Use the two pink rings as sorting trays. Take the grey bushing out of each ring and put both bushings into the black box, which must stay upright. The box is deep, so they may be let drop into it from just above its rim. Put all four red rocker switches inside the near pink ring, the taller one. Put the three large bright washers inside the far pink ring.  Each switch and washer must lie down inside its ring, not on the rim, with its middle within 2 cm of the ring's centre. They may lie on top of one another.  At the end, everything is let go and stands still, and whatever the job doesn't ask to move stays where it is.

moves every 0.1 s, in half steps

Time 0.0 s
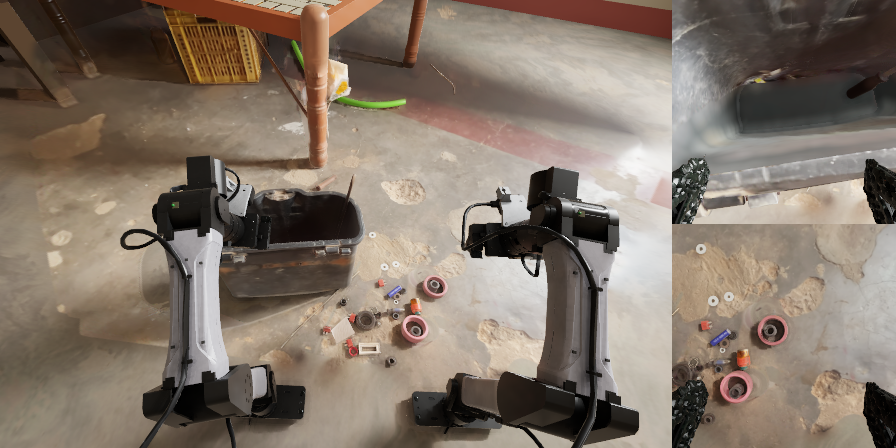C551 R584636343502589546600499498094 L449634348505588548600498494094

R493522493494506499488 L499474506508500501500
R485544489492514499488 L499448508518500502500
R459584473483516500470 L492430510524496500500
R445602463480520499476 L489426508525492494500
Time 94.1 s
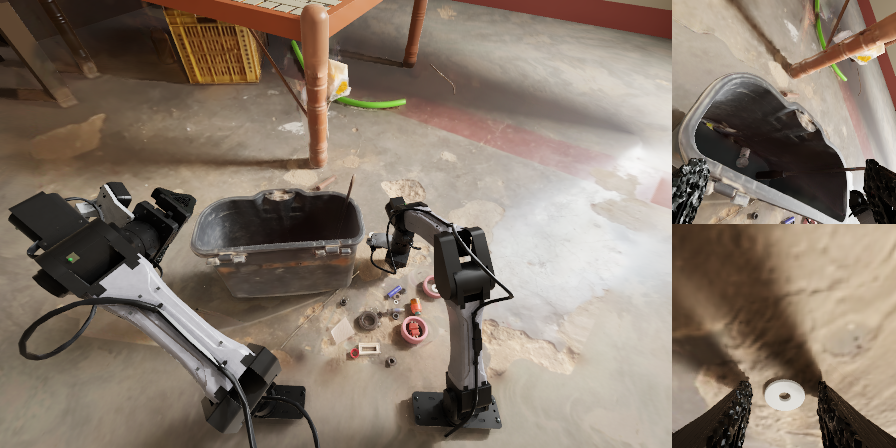C551 R549712377500600501534499594041 L426608340513547587563428529094

R503504498
R503504498499500498476
R503504498499500498476
R503504498499500498487
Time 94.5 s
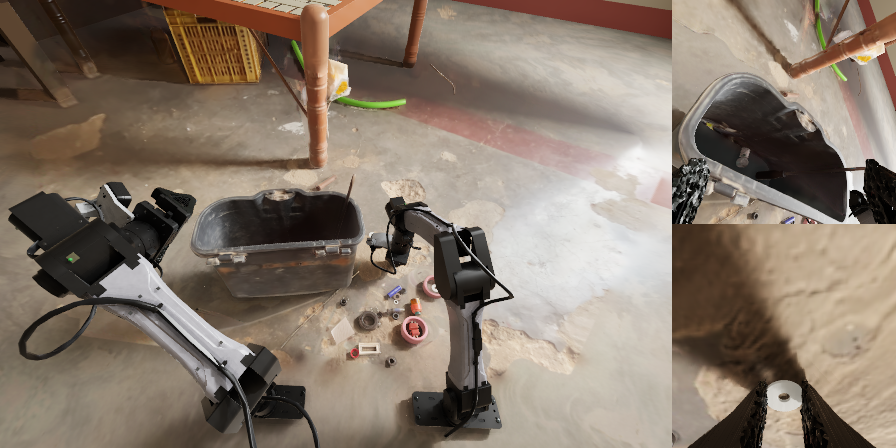C551 R549712377500600501534499594023 L426608340513547587563428529094

R502504496499500498495
R502504496499500498495
R502504496499500498495
R504490492493500497505
R507478485490500497500
R509448481488498496500
R511420478488496496500
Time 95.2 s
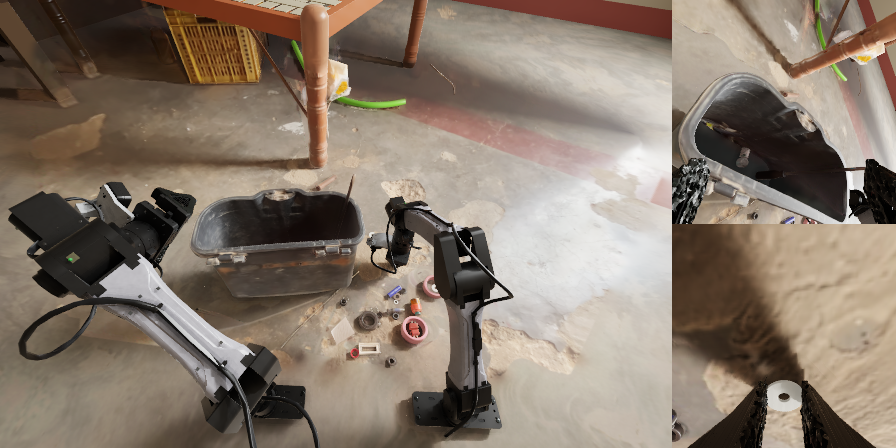C551 R549711376500600499534501594022 L426608340513547587563428529094

R518386490494494499500
R525364494499494498500
R557368480507492500500
R585380460513492501500
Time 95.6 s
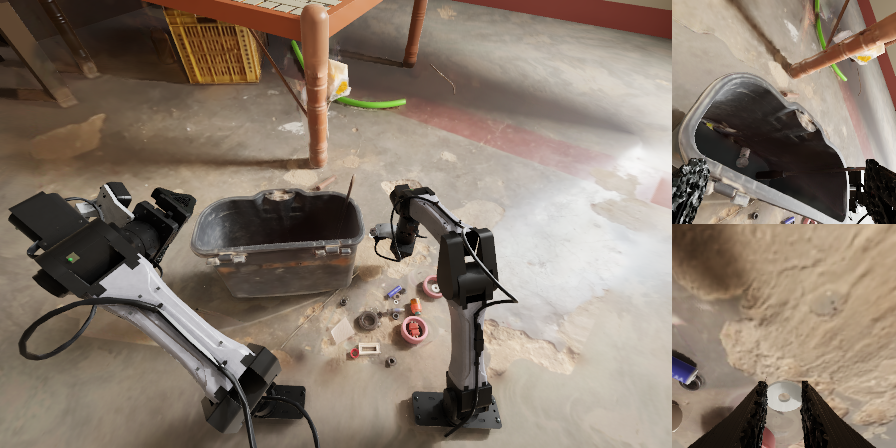C551 R553699377500600499533501595022 L426608340513547587563428529094

R614406422513492501500
R625432403512492499500
R606474418513492498500
R584504446516492499500
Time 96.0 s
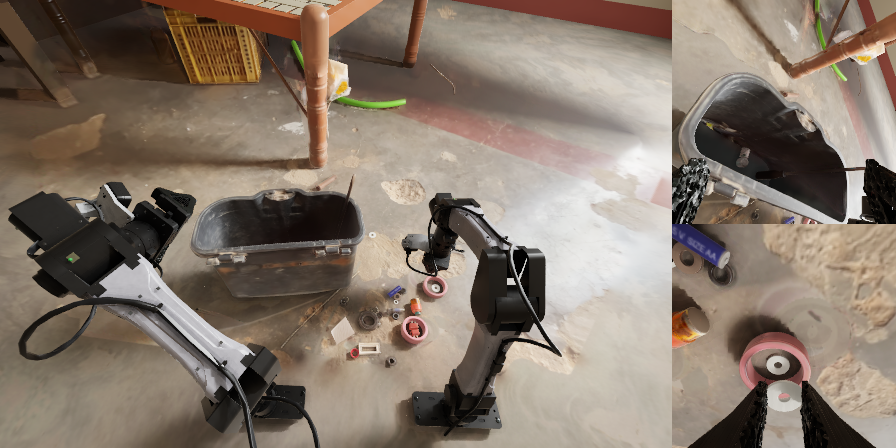C551 R572694360499600498535502594022 L426608340513547587563428529094

R549534480516492499500
R526550499516494499500
R510538508513494498500
R506526505509496499500
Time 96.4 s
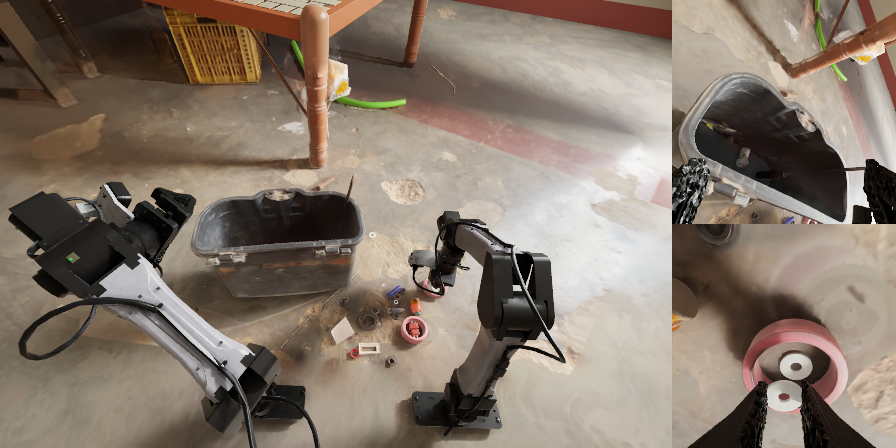C551 R576704354500600498534502594022 L426608340513547587563428529094

R507508510509496499500
R506500508506496498500
R506494508
R505492507
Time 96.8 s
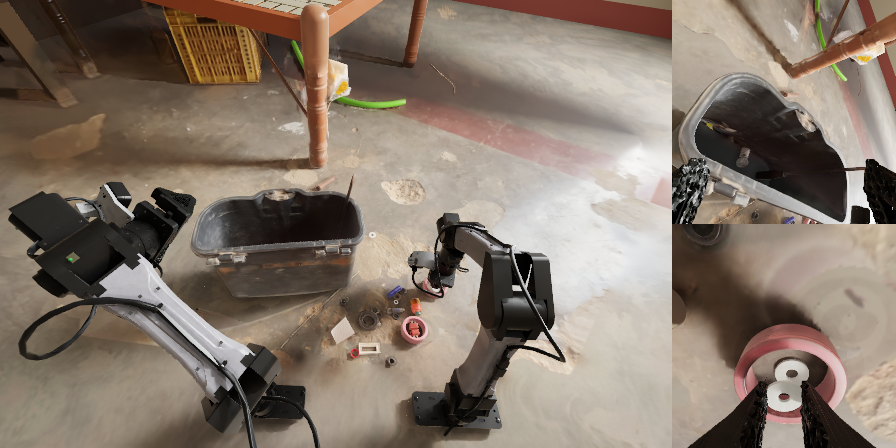C551 R576706355500600499534501594022 L426608340513547587563428529094

R505492504
R505492504
R505492504
R505492504
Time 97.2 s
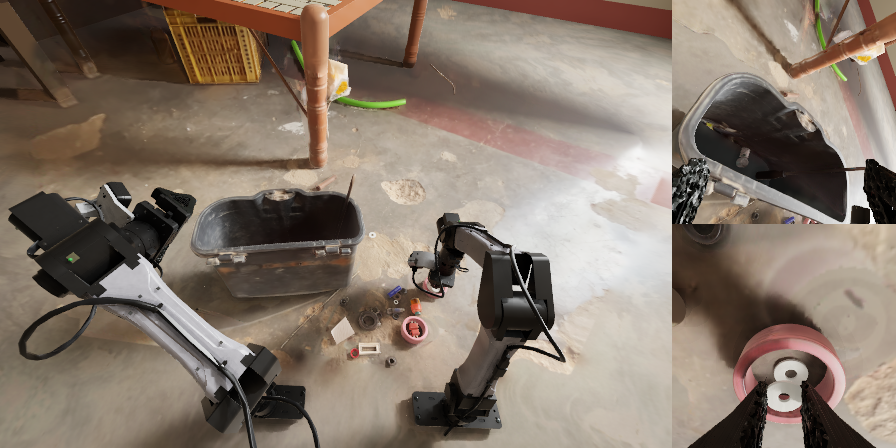C551 R576706355500600500533500594022 L426608340513547587563428529094

R505492504
R502492503
R502492503
R501492504
R501492504
R500492503
R500492503
R500492503
R500492503
R500492503
R500494503
R500494503
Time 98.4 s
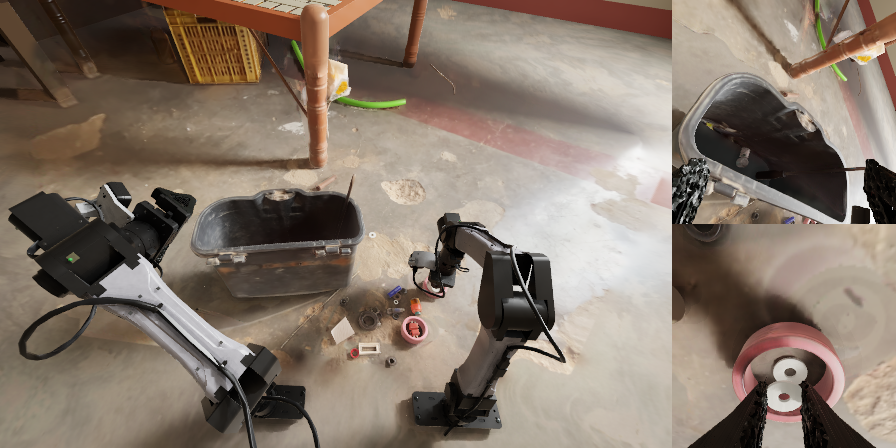C551 R577705355500600500533500595022 L426608340513547587563428529094

R500494503
R500496503
hold
hold
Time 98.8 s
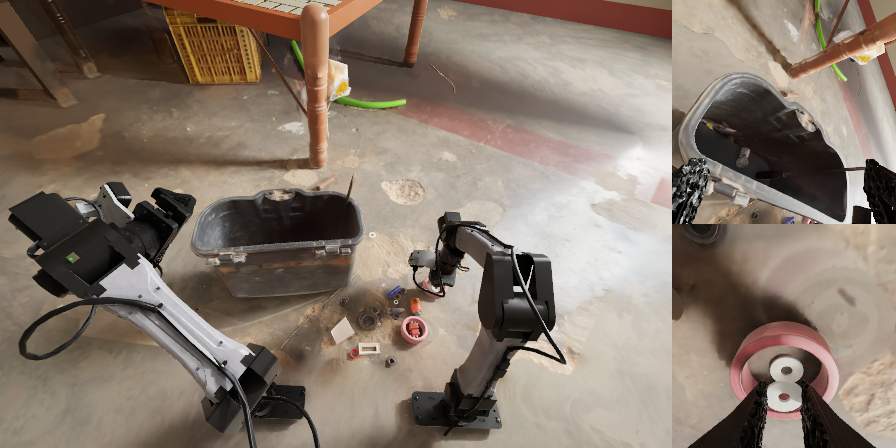C551 R577705356500600501533499595022 L426608340513547587563428529094

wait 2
R500508497
R503514498
R502522499
R502528499
R502528499
R502528496
R501528492
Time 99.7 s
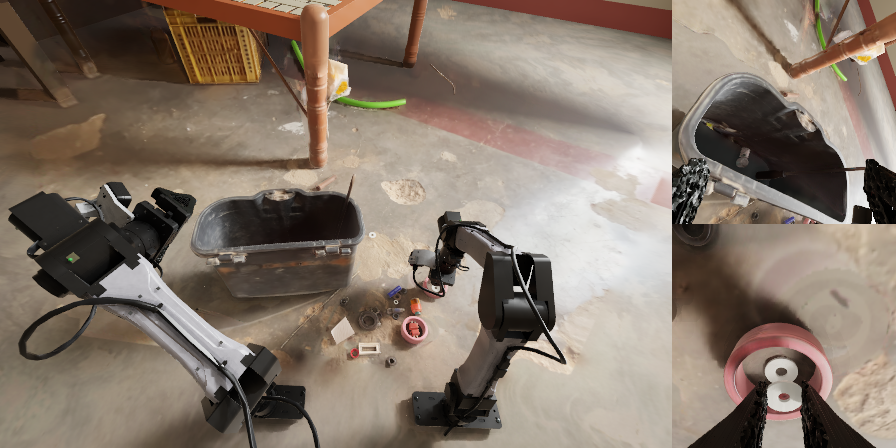C551 R577705357500600502533498594022 L426608340513547587563428529094

R500528490
R502528489
R502528489
R502524489
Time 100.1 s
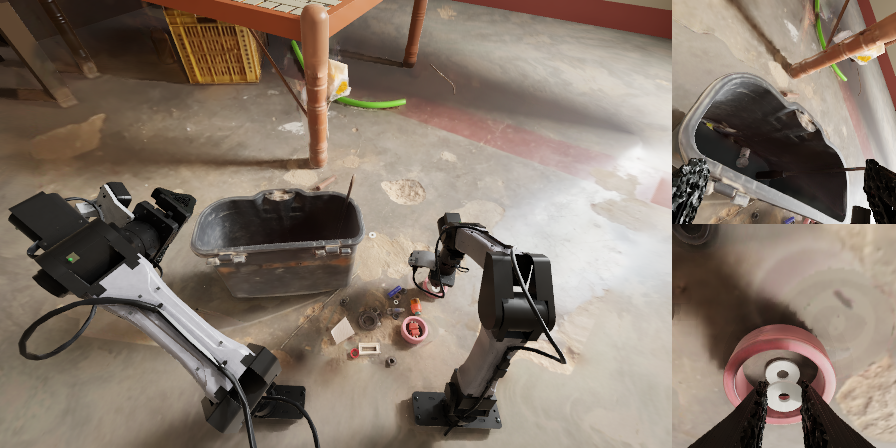C551 R577706356500600502533498594022 L426608340513547587563428529094

R501520492
R501516494
R499512496
R500506497
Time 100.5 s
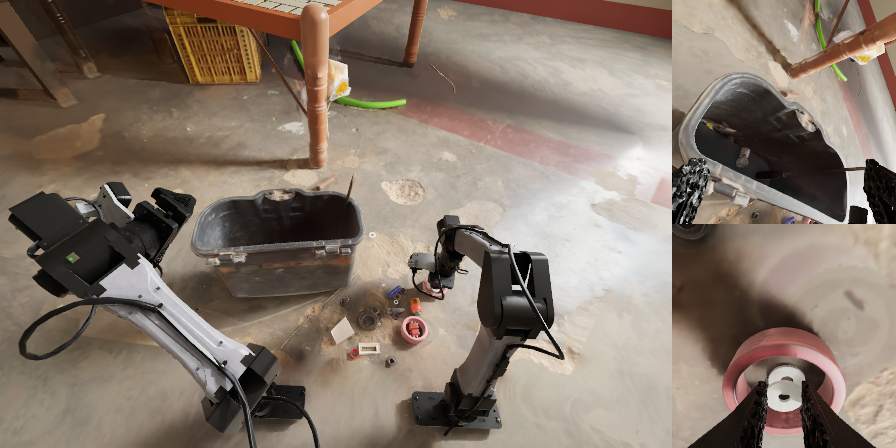C551 R577708356500600501533499594022 L426608340513547587563428529094

hold
hold
hold
R499500498500500500514
R499500498500500500506
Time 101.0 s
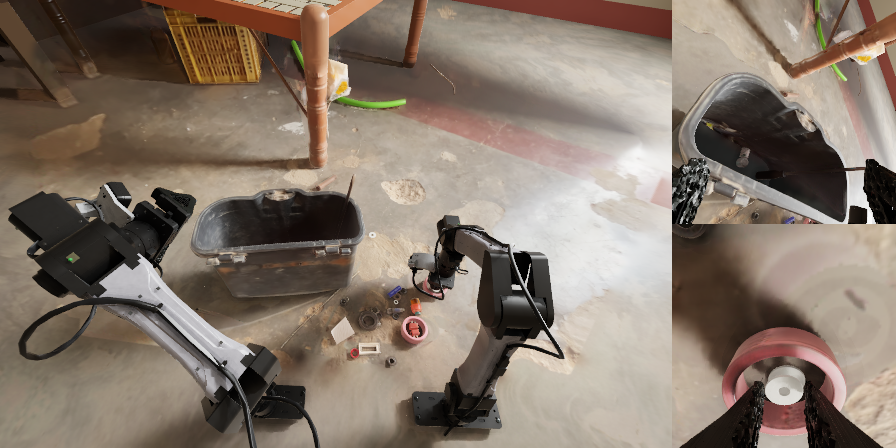C551 R577708356500600501533499594029 L426608340513547587563428529094

hold
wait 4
R499488496497500502500
R499476491494502502500
R496458488492504503500
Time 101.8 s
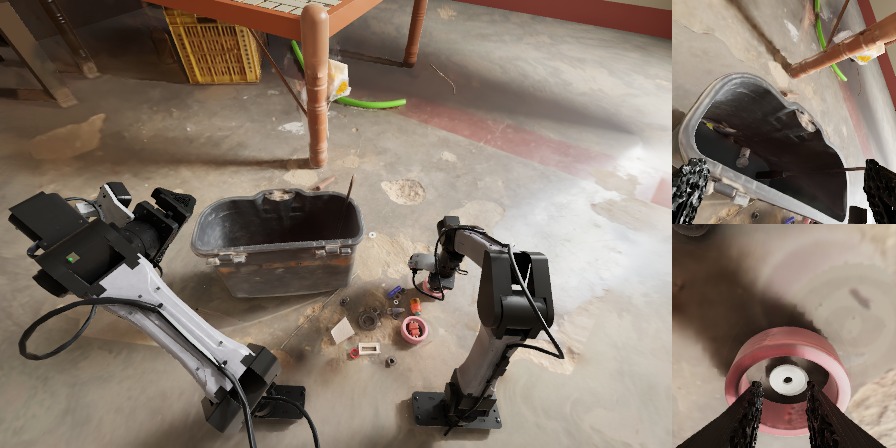C551 R577708355500600500533500594029 L426608340513547587563428529094

R497438485490506502500
R490404500495514503500
R484378509499522506500
R457384550506544513509
